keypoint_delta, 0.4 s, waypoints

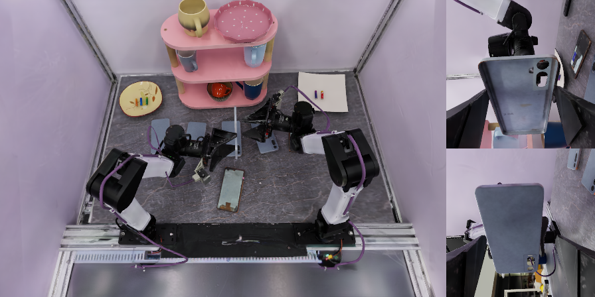R 47 799 497, -97 2 24, 1 100 -4, 85. L -3 790 425, 99 0 -15, 1 100 2, 80. Camera 989, -4 89 46, 100 4 0

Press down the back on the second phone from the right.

R497493494501491495499500502 L500500500500487500500513500
